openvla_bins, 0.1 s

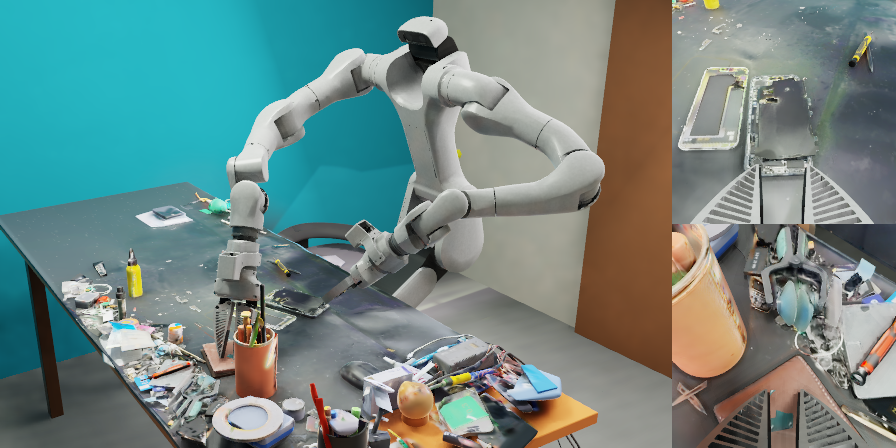R -227 272 1573, -11 98 -16, -98 -8 19, 23. L -7 171 1785, -60 52 61, 56 -28 78, 36. Base. Camera 830, 0 -94 -34

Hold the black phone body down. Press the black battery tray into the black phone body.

129 127 128 128 128 127 49 128 128 128 128 128 128 76 128 128 128
